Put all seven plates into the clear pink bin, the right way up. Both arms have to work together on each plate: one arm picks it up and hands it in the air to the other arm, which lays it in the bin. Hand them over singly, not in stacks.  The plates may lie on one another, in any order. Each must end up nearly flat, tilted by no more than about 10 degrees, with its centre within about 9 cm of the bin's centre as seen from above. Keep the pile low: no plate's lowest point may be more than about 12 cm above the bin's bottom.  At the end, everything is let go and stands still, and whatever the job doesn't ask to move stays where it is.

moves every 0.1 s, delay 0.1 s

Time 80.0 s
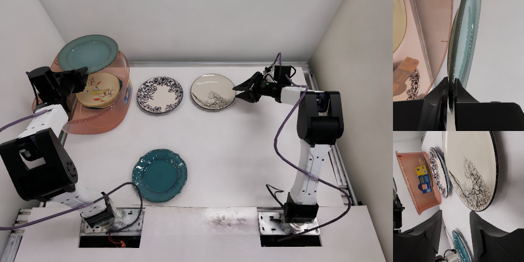C560 R548693411427545551539589476036 L401654404489535593497406535006

R501521491493497502500 L486546501481491495495
R501520492493497502500 L488544500483491495495
R501520492493498502500 L490539498485493496495
R502519493493498501500 L493537497486494496495
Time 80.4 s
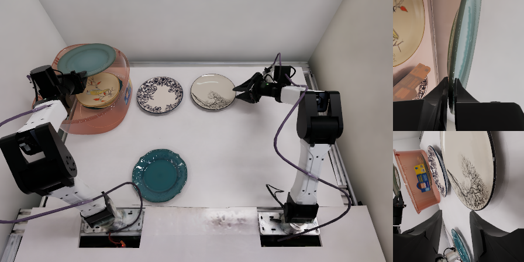C560 R548694411426546549539589476036 L397660405484545588493411544006

R502513494495499501500 L495533498487495496495
R501505497 L497531499488495496495
L498532498488495496495
R499497501 L499533498487495495495
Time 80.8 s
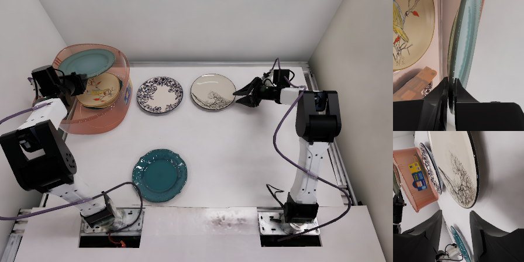C560 R548699409425548546538588471036 L396664405482550585491413549006

R499498501 L499533497488495495495
R500498501 L498530497489496495495
R500498501 L499528496491496496495
R500498501 L499525496491497497495
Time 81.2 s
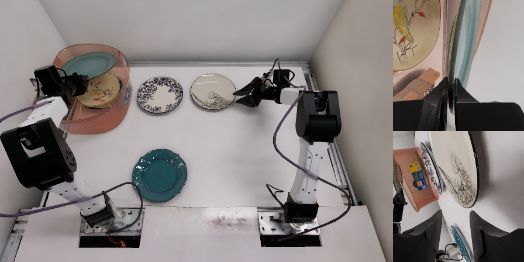C560 R548699409425548545538588471036 L396666406481554582489416552006

R500498501 L499523496492497497495
R500498501 L499523496492497497495
R500498501 L499523496492497497495
R500498501 L500522496493498497495
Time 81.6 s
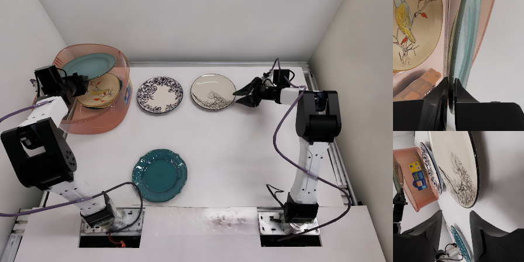C560 R548699409425548545538588471036 L396667406481555581488416554006

R500498501 L500517496494498498495
R500498501 L500509497497499499495
R500498501
L500498500
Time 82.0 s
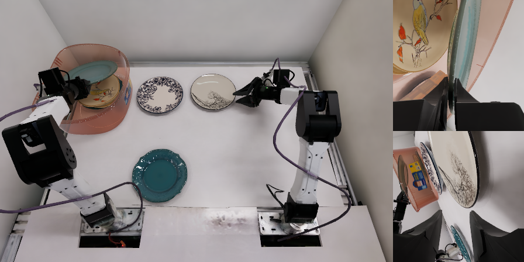C560 R548699409425548545538588471036 L396673405481561577485420559006

R500498501 L501497501
R500498501 L501498501
L500498500
L500498500
L500498500
L500498500
L500498500
L500498500
R499507501 L500507500
R498515501 L500516500
R497526501 L500530500
R496539500 L501543498
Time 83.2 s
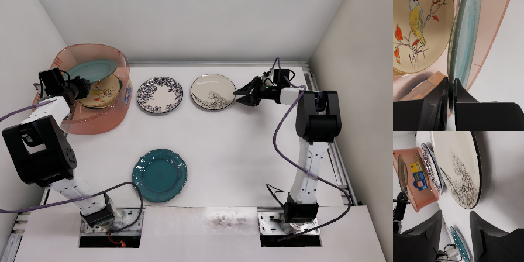C560 R548698410425547547538588473036 L396672405480558579486419557006

R496550498497500500500 L501546498
R496554497495501500500 L501543498497500498495
R495542497496501500500 L501528499
R492528499496501500500 L500514500
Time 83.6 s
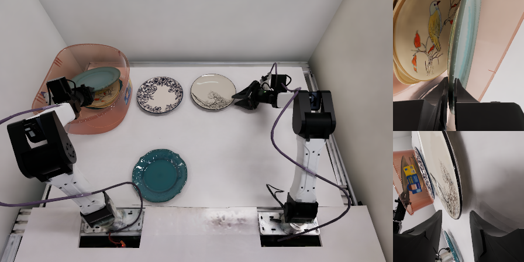C560 R548708411425546547538589474036 L396684404481560577485420558006

R487518502497501500500 L500511497494500498514
R482518504496501499500 L501516493487500496500
R479518507496501499500 L503524488478500494513
R478518508495502499500 L504533482470500492500
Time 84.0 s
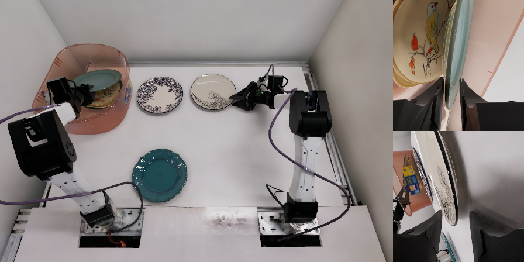C560 R545709412424545547538589476036 L395682406480559578486419557019

R482516507495502499500 L507548474463500490511
R485514506494503499500 L510563466456500488510
R491514503494503499500 L512566463460501489507
R496515500494503499500 L513567459459501489500
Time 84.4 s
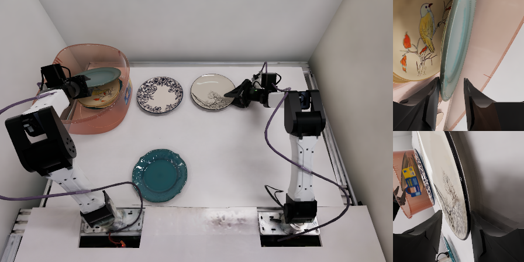C560 R540708416424545548538590477036 L394681409484572567481431569030

R498517497494502499500 L514563456458501490500
R497516497494502499500 L513554460464501491500
R497516497494502499500 L512546463470501493500
R497511497494502499464 L512541464476501495500
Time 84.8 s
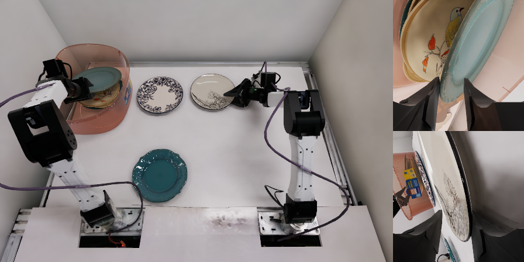C560 R540709416425545548538589476036 L394687406487583555478444580030

R497506497494501499464 L512537466479501495500
R498503497495501500477 L510534469481501496500
R498501497497500500494 L510533470481501496500
R498502497498500500494 L510532472482501496500
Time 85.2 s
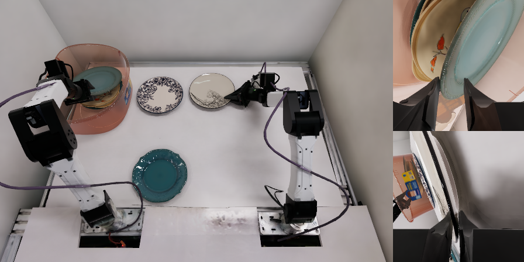C560 R539710416425547547538588473006 L395689404488586550478448583030

R498502497499500499494 L509526475485501496500
R498502497 L509513473489501496500
R498502497 L509502470492501497500
R497491497499500500494 L510486464492501497500
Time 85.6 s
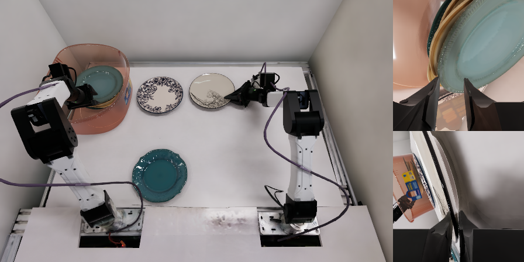C560 R539710416425547547538588472006 L396695402490589544478455587030

R497481496500500501494 L513470457493502498500
R495463495501500503494 L513451458496508499500
R494444494502500504494 L513441461499514501500
R492425492504499506494 L513442464501520501508
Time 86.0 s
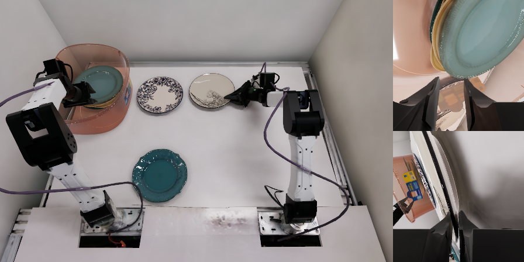C560 R539709415425548547538588471006 L398684397489589545482453587030

R490411493507499508494 L512443469502524502508
R492421497509499508495 L512463473500519500510
R486419493510498508495 L522470470502519500505
R480419488511497508495 L531474467503520499500
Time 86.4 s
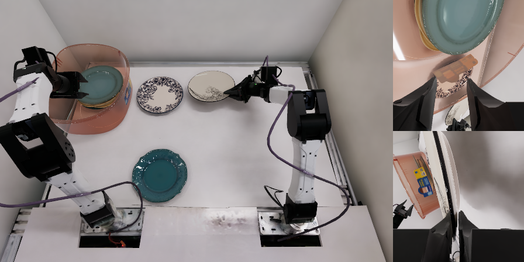C560 R537694413425546548535588469005 L399666394493584555502445584041

R472427480509497508495 L541477463506521499500
R467430476510497507495 L546480461508521499500
R464437475511497506495 L551490462508520498506
R465442477512498506495 L551495468510519498506
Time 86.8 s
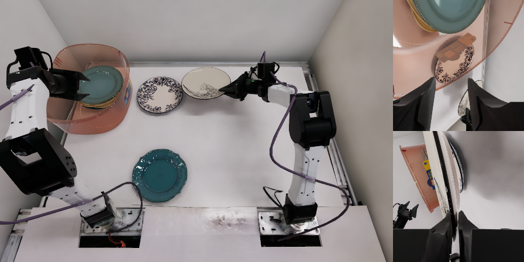C560 R529686407424546546534588467005 L407658387500578562516439577042

R467445480512499506495 L553500472510518498506
R468445482513500506495 L551502473511516498500
R468443483514501506495 L550502474512515498500
R467441483515501507495 L548501475512514497500
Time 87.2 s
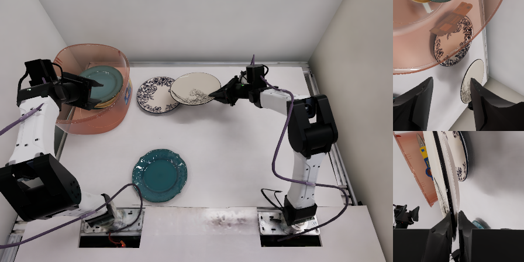C560 R518683397424548543535587465005 L421656379510571570528430566048

R466439483516500507495 L548501476512513497500
R466439484516500508495 L547502476512513497500
R467440484515501508495 L547504475511512496506
R467441484515501509495 L546504475511512496506
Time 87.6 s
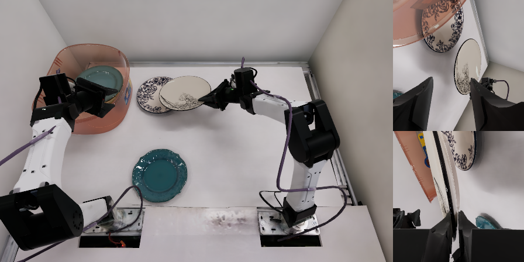C560 R507679388424550543537586466005 L437655372520559578538422549050

R468441484515502509495 L545504476511511495507
R471441487515501509495 L543504478510510495500
R479443494515502510495 L531505483506507495500
R485445499514502510495 L525506486505505495500
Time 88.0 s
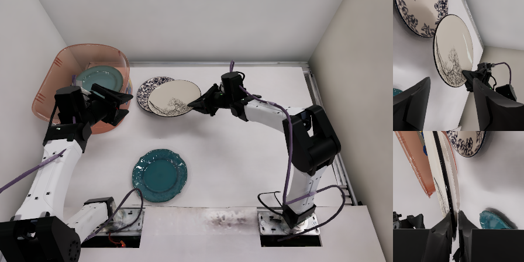C560 R497676380425550542539586467005 L450653366531548582542415533056

R490448502514502510495 L520508488503504496500
R491449503513502510495 L520513487502504496500
R491449502513501510495 L518512487501503497500
R491449501513500511495 L510512490
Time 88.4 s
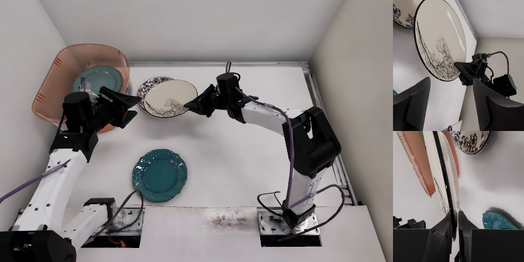C560 R495675379426550544539586467005 L456652364536542584542413526056

R493449502513500511495 L508512491499501498500
R495449504513500511495 L506513492499500498500
R497450505514500511495 L508515491498501498500
R497450505514500510495 L508516490498501498500
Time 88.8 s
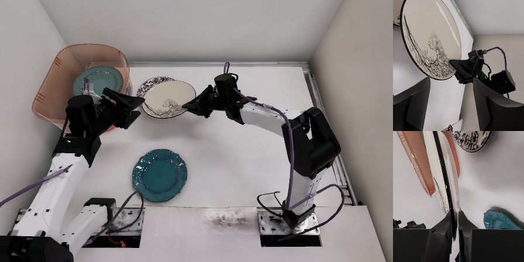C560 R494675378426550544539586467005 L459651362537538585542412521056

R497450505514500511495 L508515491498501498500
R497452506513500510495 L506515491498501498500
R496459506512500509495 L504515493497500498500
R496472506510499507495 L501515494496500498500
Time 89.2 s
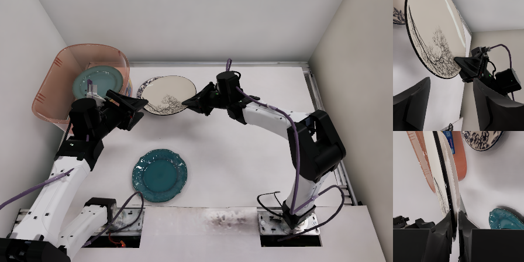C560 R494667378424545547535589471005 L461651361539535585542411518056

R496486506507499505495 L500516495495499498500
R497495505504499503495 L500517494495499498500
R498499503 L500517494495499499500
R498502502 L500515495495500499500
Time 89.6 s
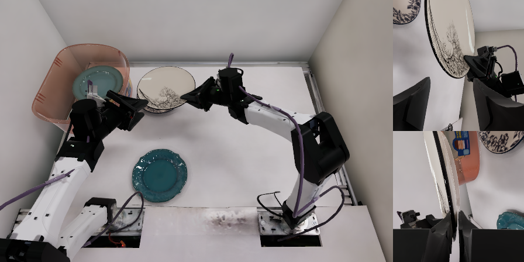C560 R493661379422537550530593478005 L461653361539536585541411519056

R499505501 L500508497497500499500
R499506500 L500505498
R500507501 L500505498
R499507501 L500503498
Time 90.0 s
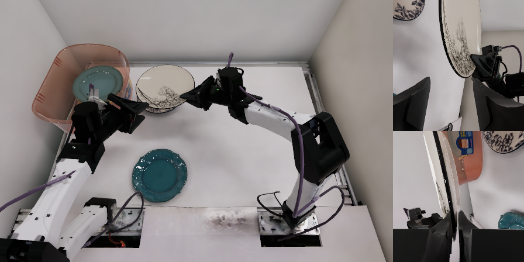C560 R493660379421536550530593479005 L461654360539537584540411521056

R500507501
R500507501
R500505501
R500503500
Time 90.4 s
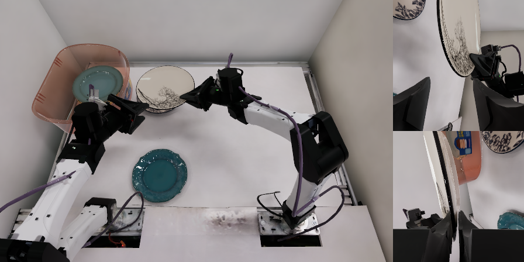C560 R493661379421537549530593478005 L461654360539537584540411521056

hold
hold
hold
hold
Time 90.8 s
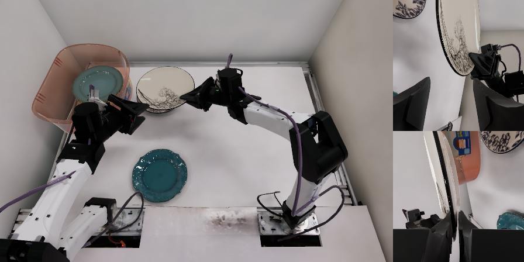C560 R493662379421537549530593478005 L462655360540538584540411522056

hold
L503503507497499497500
L507507514495498494500
L510510521493496490500
L512507526493495488500
L511502529496493486500
L510497532498491485500
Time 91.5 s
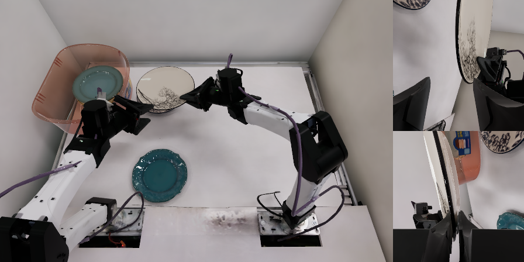C560 R493662379421537549530593478005 L465662363542545579532411533056

L509493532500491486500
L509492530500491487500
L505488524502493490500
L502484518504495494500
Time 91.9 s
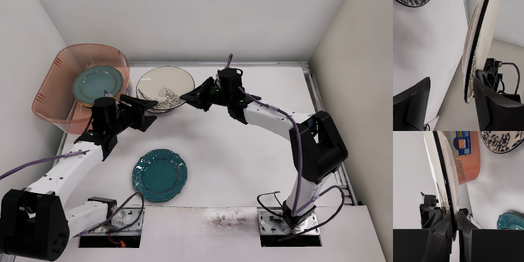C560 R493662379421537549530593478005 L468666369542546578519411542056

L500482514506496496460
L499482512507497498460
L499483512506497499460
R500497501 L498489509504497500481
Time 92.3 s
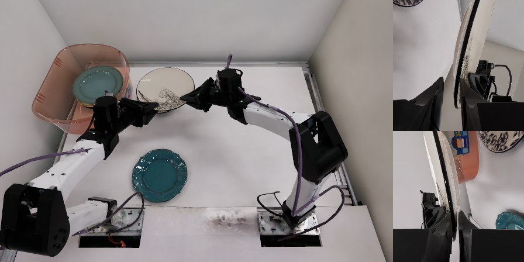C560 R493663379421538549531592478005 L469664371543542580514410540016

R500497501 L498491508503498500487
R500497501 L498496505502498501495
R500498501 L499496505502499502495
R499498500 L498497504502499502495
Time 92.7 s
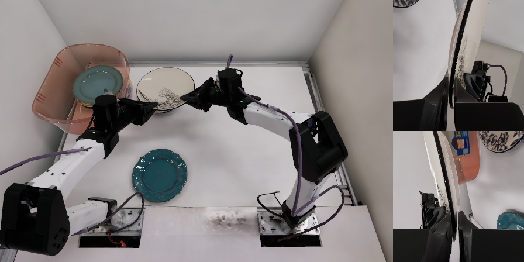C560 R493662379422538549530592477005 L469662372543541581513409539005

R499498500501500500540 L498494504502499501495
R500498500500500500540 L498492503503499501495
R501500500500500499540 L498488502504499500495
R502507498497500497540 L502475501508501497495
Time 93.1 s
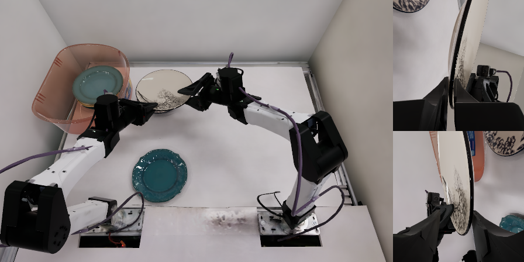C560 R492660380421534551528594480044 L468665373539544581514411542005

R501507497497500497537 L503473501509502497495
R502508497496500497524 L505470501510503496495
R510507492496500497500 L506468502511503496495
R517505488496500497500 L506467502512504495495
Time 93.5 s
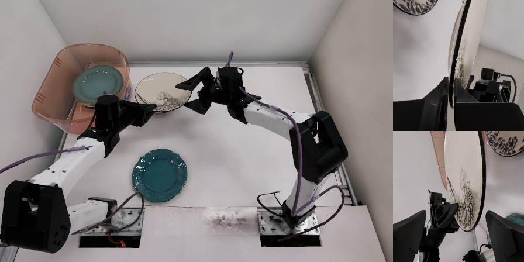C560 R492660380421535550528594480082 L467666373537547580515412545005

R527500481497500498500 L506467502512504495495
R535500476497500498500 L507466502512504495495
R541503475496500497500 L508467502512504495495
R541506474496500497500 L507468502511504496495
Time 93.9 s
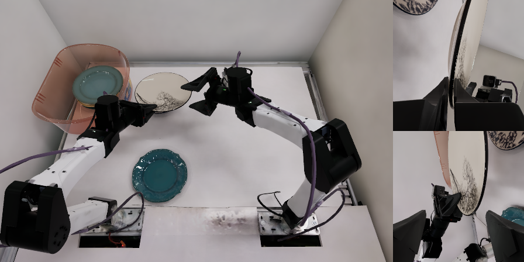C560 R501654375421533551527594481082 L467665372538546580515411544005

R537513477495499496500 L498471506510501497495
R534520480494499496500 L489477510507498498495
R516534495493498495493 L477483514504495499495
R501546508492498494493 L465489517501491500495
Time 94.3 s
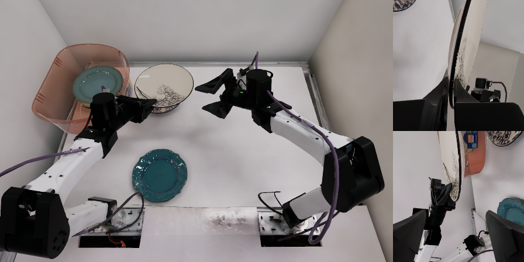C560 R510650371421532552527595483082 L467658373541538583513408537005

R488553517492498494489 L459492518499490501495
R482556524492499494494 L459496518498490502495
R480549528495500496491 L460503517496491502495
R478540529498500497494 L460510517494491502495
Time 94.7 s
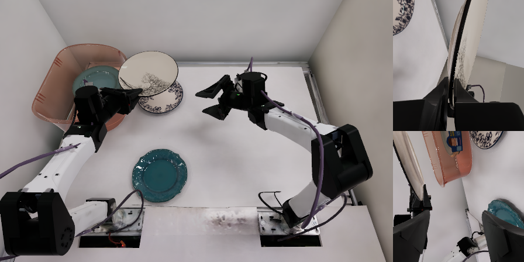C560 R508664376422540548532591475070 L453650380531532590508405532005

R478537530500500497490 L459517517492491501495
R479539531499501497494 L458519517491490501495
R479543530499501496490 L458518517492490501495
R480545530498502496494 L459517517492491501495
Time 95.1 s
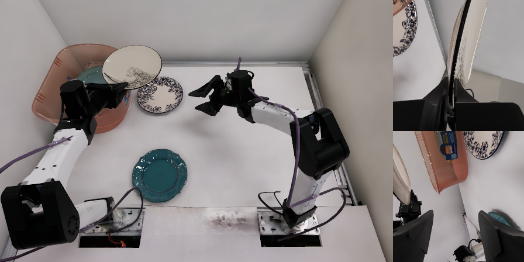C560 R501672385422541547533591476059 L440650385521535591505406534005

R480546529498502495490 L459516517493491501495
R480546529498502495494 L458516517493491501495
R480546529498502495491 L458517517493490501495
R480548528498501495494 L458517517493490500495
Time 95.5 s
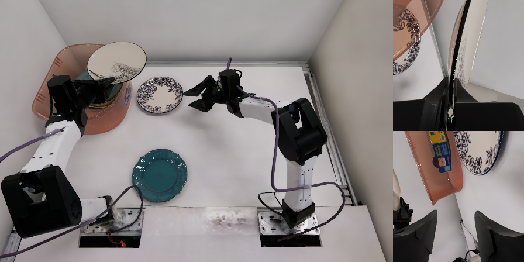C560 R495680393423542547534591475050 L429650390512536593503407536005

R481549526497501495491 L457517517493490500495
R482550525496501495494 L456517517493489500495
R485548520496502495493 L455519517492489500495
R488546515495502494500 L455521517492488500495
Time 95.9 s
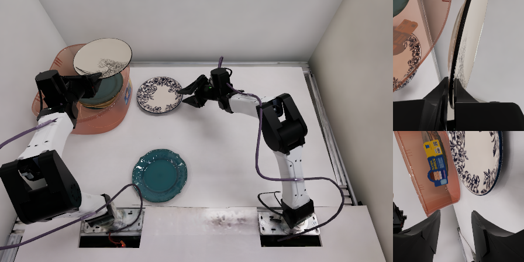C560 R489687402423542547535591476040 L417650395504537593499407537005

R494540506495501494500 L455528517490487500495
R498534501495501495500 L455534516488486500495
R501530498495501495500 L460544514484486499495
R502528497495501495500 L466549511483486498495
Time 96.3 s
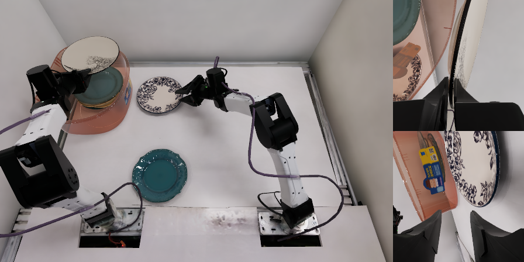C560 R486691405423543547536590476038 L405652401495540592496408540005

R501528497495501495500 L475545505484488498495
R501528497495501495500 L482545501485490498495
R501526497495501496500 L486541500486491498495
R501520497496501497500 L488537501487492498495
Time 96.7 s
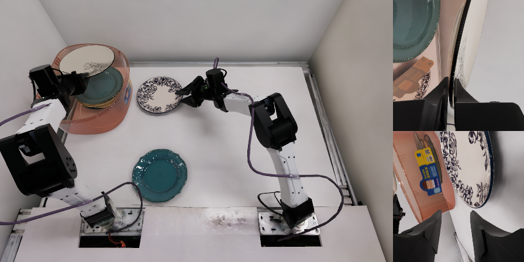C560 R486694405424546547538589474038 L399661404488549587492413548005

R501510498 L490535501488492498495
L491531499489493498495
R500497500 L493529498490494498495
R500497500 L495528498490494498495
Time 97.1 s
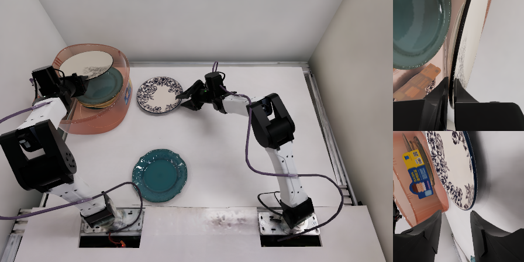C560 R487699404426549546540587471038 L397665404484553583490416553005

R500497500 L497528499490495497495
R500497500 L497529499490495497495
R500497500 L498530498490495497495
R500498500 L498529497490495497495
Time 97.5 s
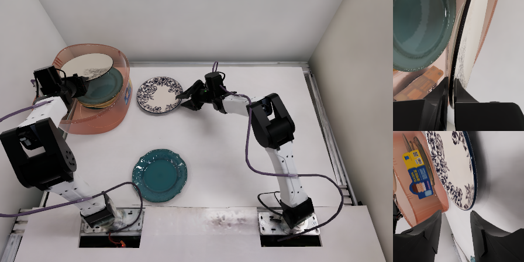C560 R487699405426549546540587471038 L396668405483556581489417555005

R500498500 L498526497491495498495
R500498500 L498523497492496498495
R500497500 L497521497493496498495
R500498500 L497520497493497498495
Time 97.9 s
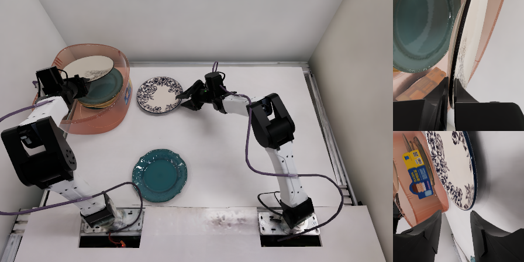C560 R487699405426549546540587471038 L396669405483558580488418556005

R500498500 L497520497493497498495
R500498500 L498519496493497498495
R500498500 L499515496495498498495
R500498500 L500507497497499499495
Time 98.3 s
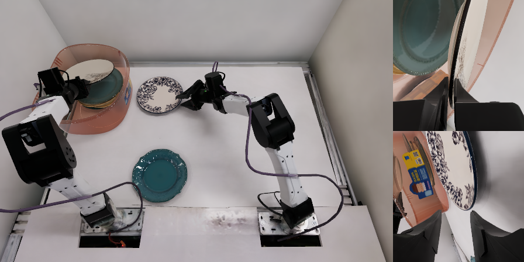C560 R487699405426549546540587471038 L396673405482561577485421560005

hold
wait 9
R499505500 L501507500
R499512501 L501516500
R498523501 L501527500
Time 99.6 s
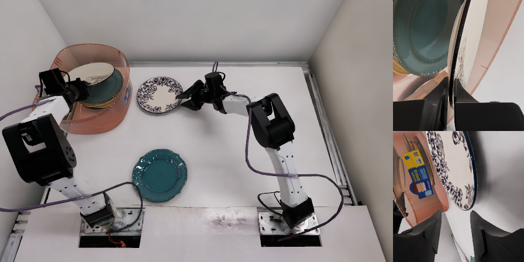C560 R487699405426548546539587472038 L396675404482563575484422561005

R498533501 L501539500
R498544500 L501545497
R498554499497500498500 L502543496
R496547499496500498500 L501528497
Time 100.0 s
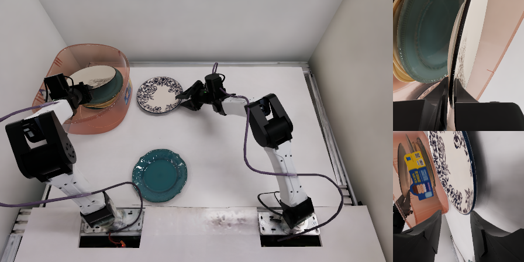C560 R486702406425546548538589474038 L396683405482563575484422561005

R494533501497500499500 L501513499
R488519505 L501509497496500499514
R483513510 L502513492488500497505
R479514512 L503518487479500495514
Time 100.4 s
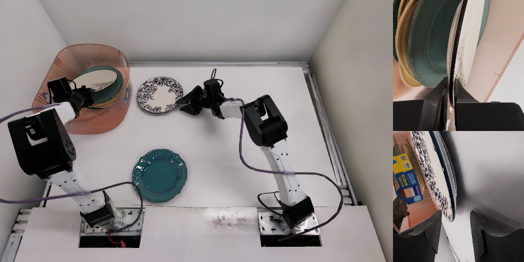C560 R484708407425546547538589474037 L396685405482563575484422561014

R480517511497501498500 L504525482472500493505
R484518508496501497500 L506537475466500491516
R488517507495501497500 L509550467460500490510
R493515505495501497500 L510554464464500492508
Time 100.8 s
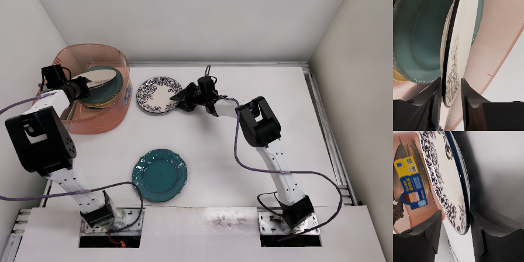C560 R479708410424545547538589476037 L395680408484571569482429568025

R496514503496501498500 L510549464471500494500
R498514501496501498500 L509541466478500496500
R498514501497501499500 L507534471482500497500
R498510501497501499462 L505531475485501497500
